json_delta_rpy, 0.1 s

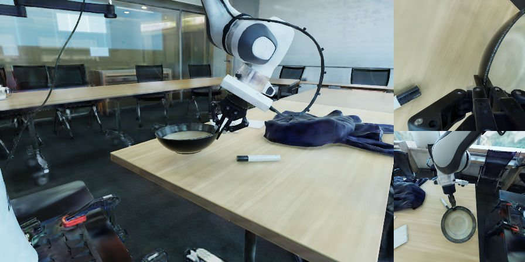R 561 128 98, -30 36 -89, -53 71 46, 7. Camera 77 -371 321, 60 74 -29, 78 -63 0

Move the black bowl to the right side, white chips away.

{"arm": {"position": {"x": 5.5, "y": -8.2, "z": 0.0}, "rotation": {"roll": 0.2, "pitch": 0.1, "yaw": 6.8}, "grip": 0.00}}
